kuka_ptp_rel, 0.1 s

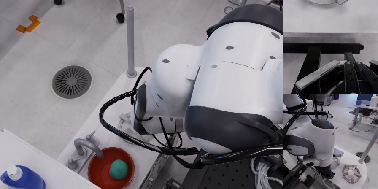R joints 16 74 -18 -106 66 162 120, 447 -104 76, -10 -2 -99, 8 -100 1, 0. Camera 296 347 1088, 28 -42 -86, -83 -56 0

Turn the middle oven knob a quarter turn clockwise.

PTP_REL {A1 0.76, A2 2.11, A3 -0.54, A4 1.72, A5 -0.92, A6 -0.39, A7 2.10}
